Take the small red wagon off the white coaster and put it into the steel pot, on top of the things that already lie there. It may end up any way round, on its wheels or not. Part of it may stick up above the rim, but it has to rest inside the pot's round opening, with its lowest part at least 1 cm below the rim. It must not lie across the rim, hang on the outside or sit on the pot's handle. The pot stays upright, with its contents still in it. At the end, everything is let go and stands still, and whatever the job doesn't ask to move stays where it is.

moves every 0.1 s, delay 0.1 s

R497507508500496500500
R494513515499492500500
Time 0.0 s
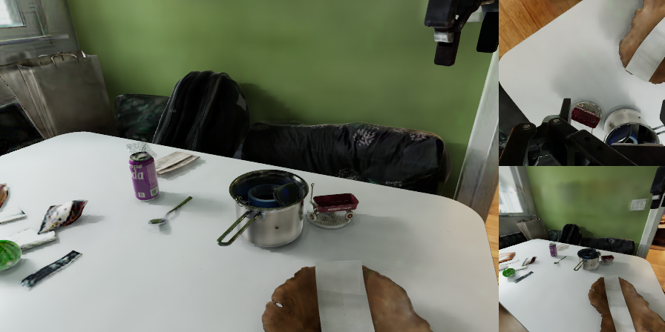C526 R568521356505600505414507449088e657434278

R490522526499487500500
R488528535499484500500
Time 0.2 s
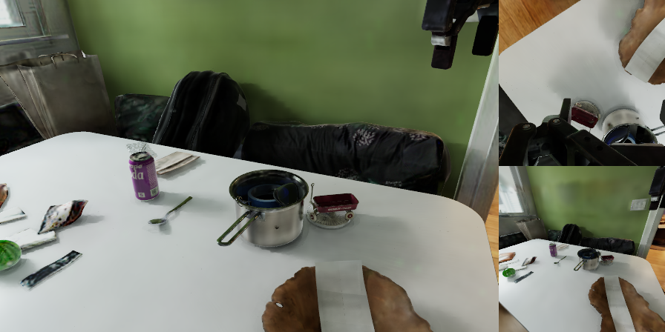C526 R567522357505600505416507446088e656434279

R488528535499484500500
R486528537499483500500
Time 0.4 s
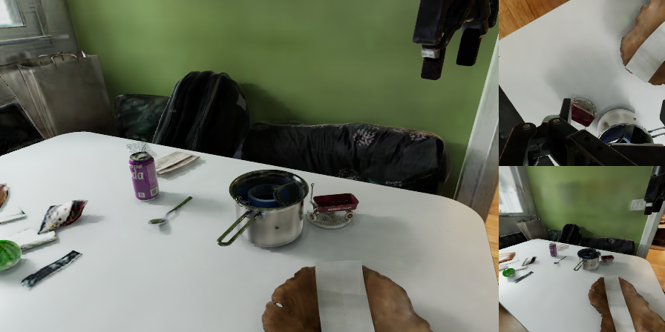C526 R566527361504600505420506440088e653433283

R485527538499482500500
R484526539500481500500
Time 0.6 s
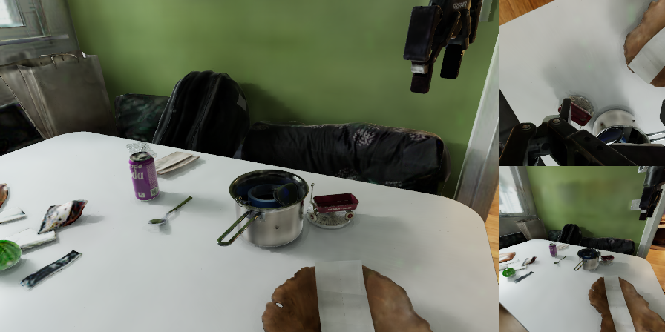C526 R565532366504600504425505434088e650432287

R483527540500481500500
R482528541499480500500
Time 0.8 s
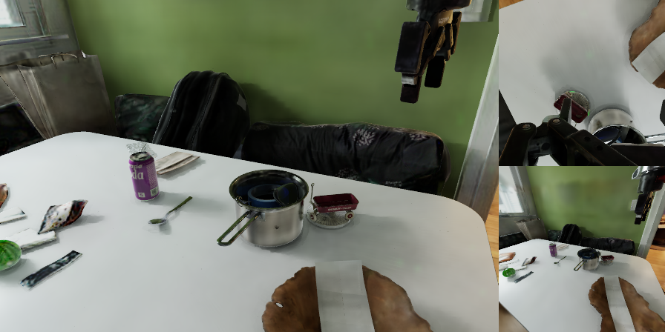C526 R563536370503600504431505427088e646431292

R482528540499481500500
R482529541499481500500
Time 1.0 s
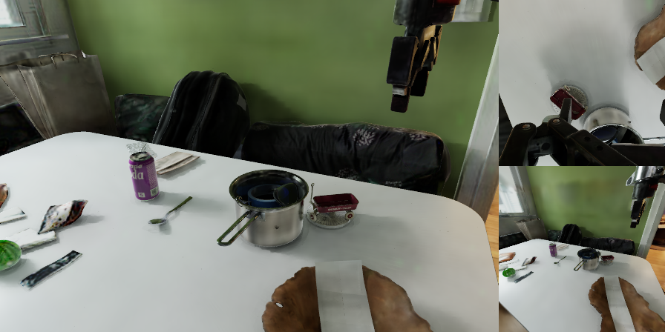C526 R561541375502600504438504421088e642431297

R482530541500480500500
R483529540500481500500
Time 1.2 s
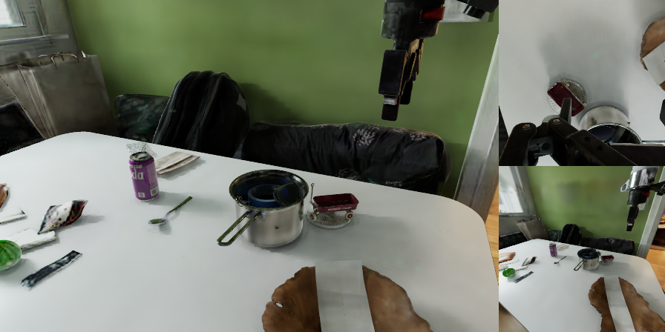C526 R559545380502600503446503416088e638432302

R483530541500481500500
R483531541500480500500
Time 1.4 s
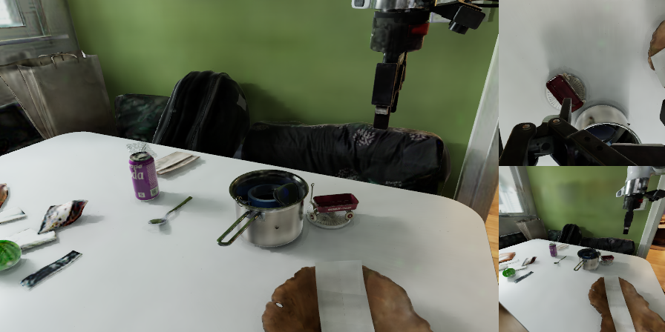C526 R557550384501600502454503411088e634433307

R484531541500481500500
R485533541500481500500
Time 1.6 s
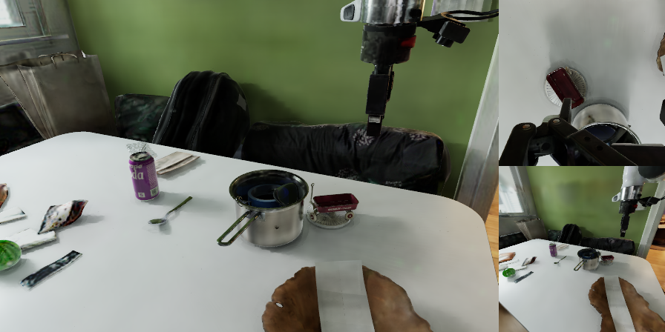C526 R555555389501600502462502408088e630435312

R485534541500481500500
R485533539500481500500
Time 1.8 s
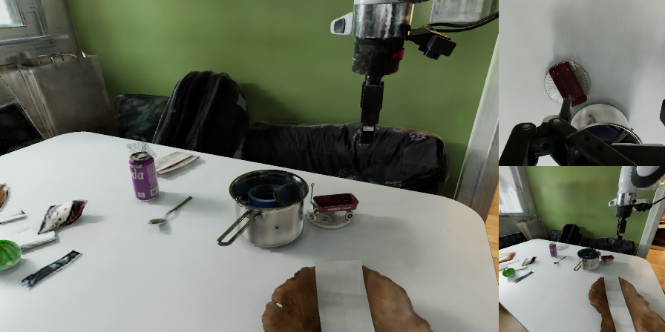C526 R553560393501600501470502405088e626437317

R485535538500481500500
R485536537500481501500
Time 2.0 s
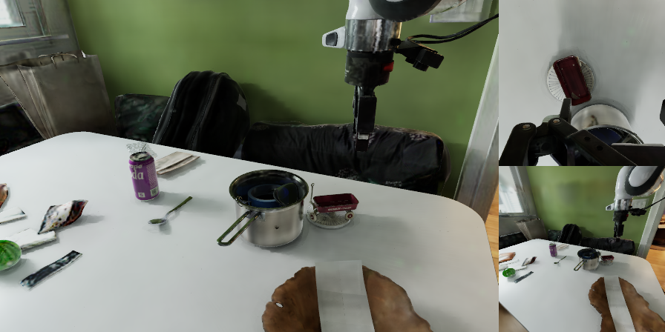C526 R552565397501600501479501402088e622439322

R485535535500481501500
R488524528500486501500
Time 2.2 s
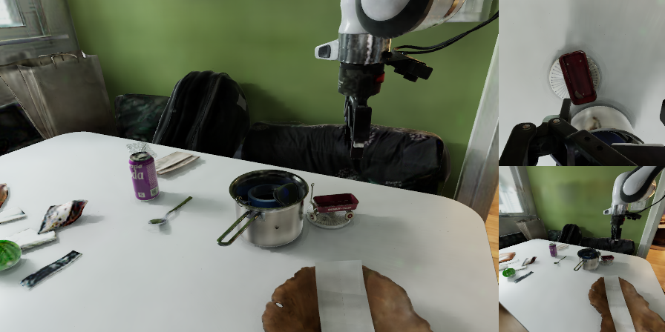C526 R550571401501600500488500401088e619442327

R489521523500488501500
R490518519501489501500
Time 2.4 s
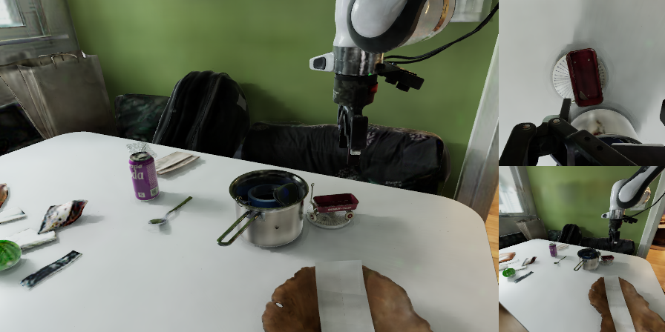C526 R549576405501600500494500400088e616445331

R490517517501490501500
R492516516501491501500
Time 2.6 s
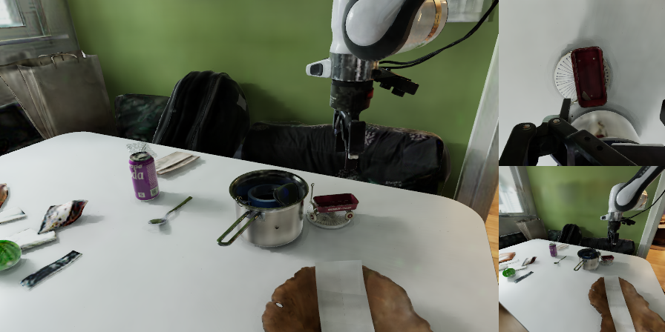C526 R548579406501600499499499400088e615447333

R493513514501492501500
R494510513501493501500
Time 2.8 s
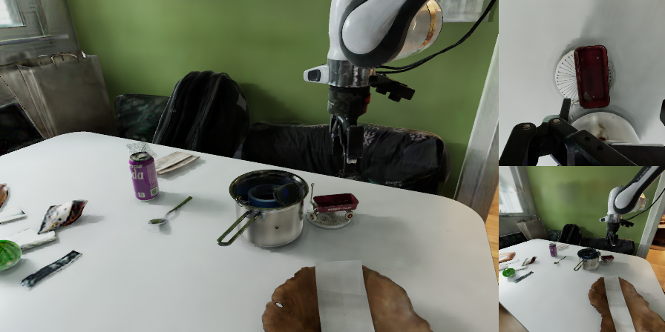C526 R548581407501600499502499400088e614449335

R495508512501493501500
R495507511501494501500
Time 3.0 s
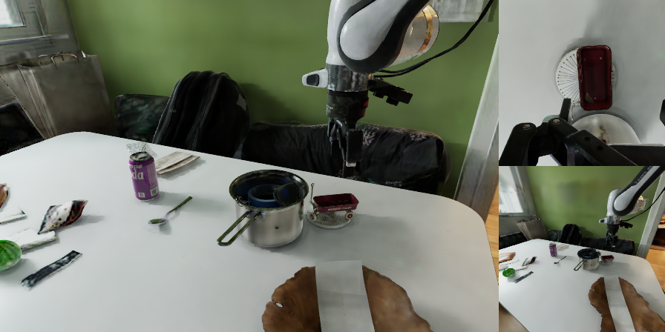C526 R547583408501600499505499400088e613450336

R495507510501494501500
R495508510501494501500
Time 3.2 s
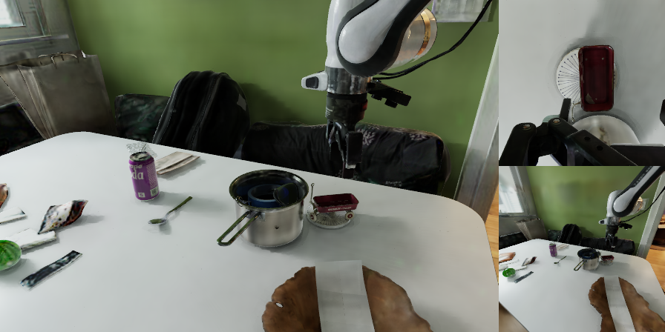C526 R547585408501600499507498400088e612451337

R495506509501495501500
R496504509502496501500
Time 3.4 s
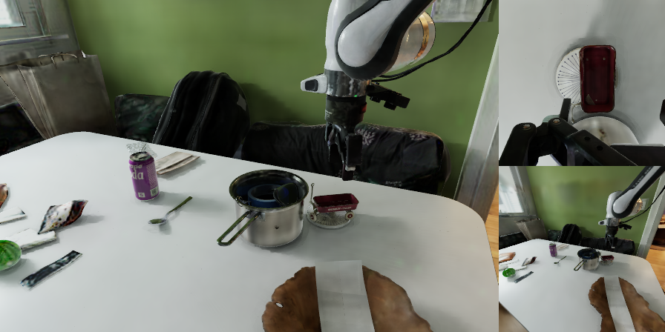C526 R547586408501600498509498400088e612452338

R496501509502497501500
R497499508502497501500
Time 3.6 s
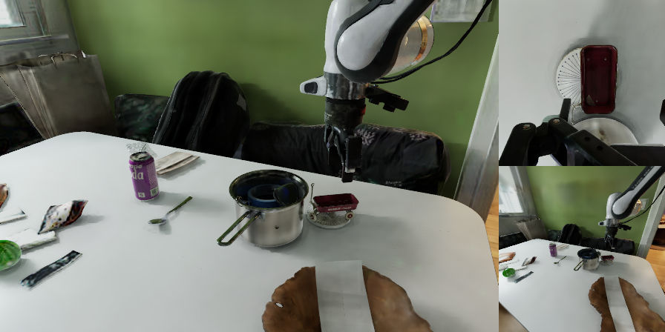C526 R547587409501600498510498400088e612452338

R497498508501497501500
R497497507501498502500
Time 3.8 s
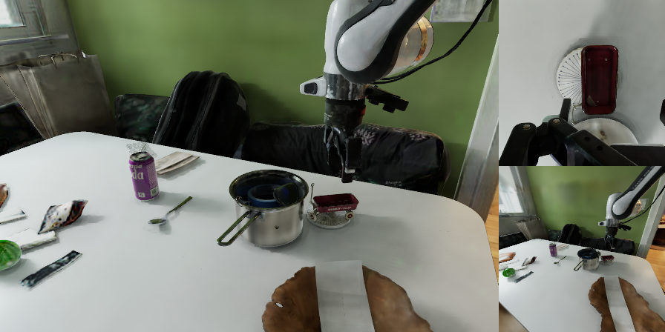C526 R547587409501600499510499401088e612452338

R497498506
R498499504
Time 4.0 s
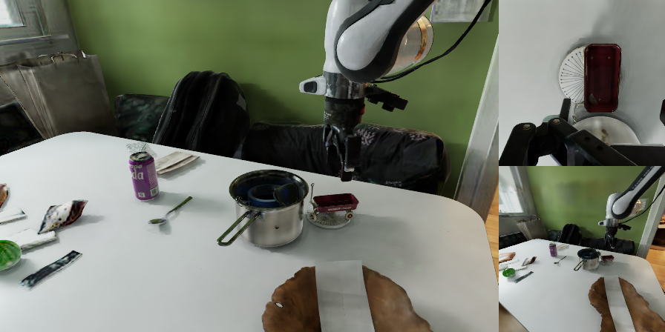C526 R546587410500600499511499401088e612452339

R499500502
hold
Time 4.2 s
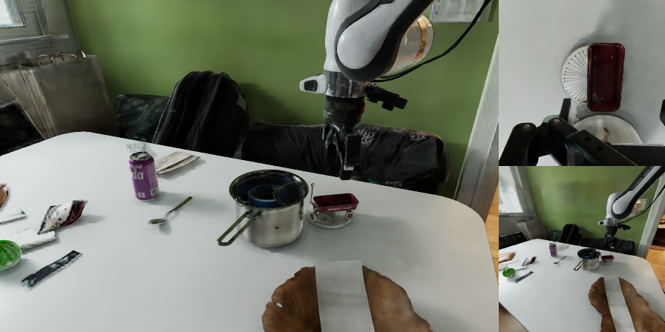C526 R546586411500600500512500401088e612452339

hold
hold
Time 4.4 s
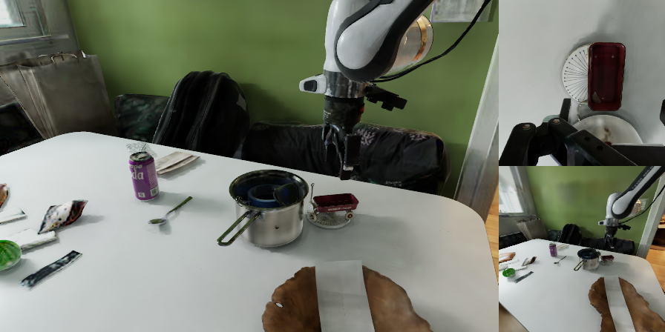C526 R546587411499600500512500401088e612453339

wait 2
R501510500
R501519500500499500500
R502532499
R502538499
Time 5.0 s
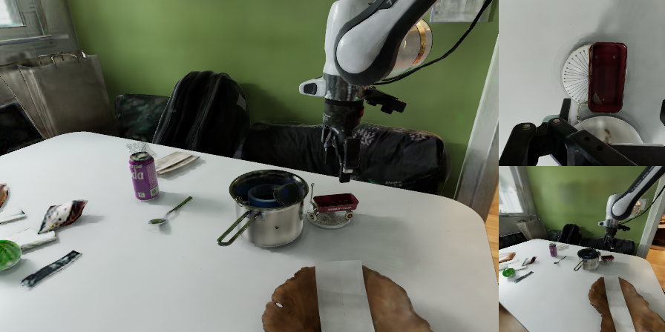C526 R546589411499600500512500401088e611454340

R502535499
R501530500
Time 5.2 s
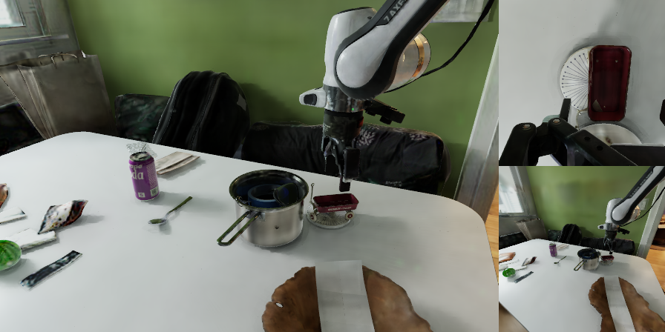C526 R546595410499600499513500401088e610456342

R500524501
R500519502
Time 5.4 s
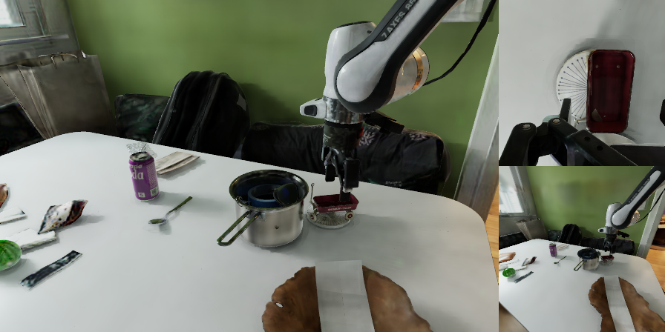C526 R547600410499600499513499401088e609459344

R500515502
R500512502
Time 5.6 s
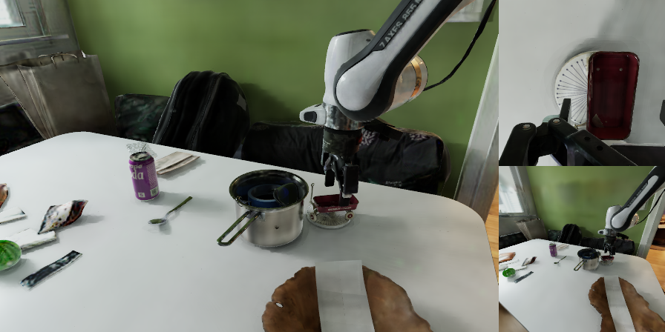C526 R546603410499600499513499401088e608460345

R500510502
R501510502
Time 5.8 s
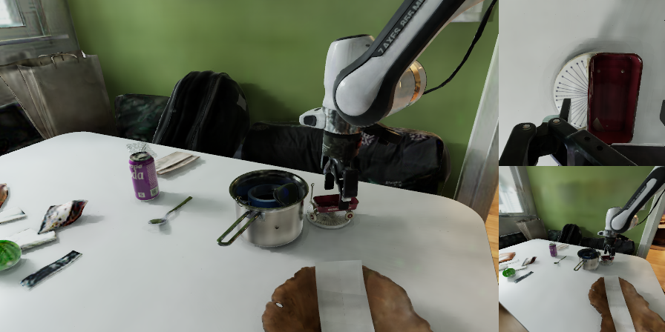C526 R546605410499600499513499401088e607461346

R501510502
R501510502
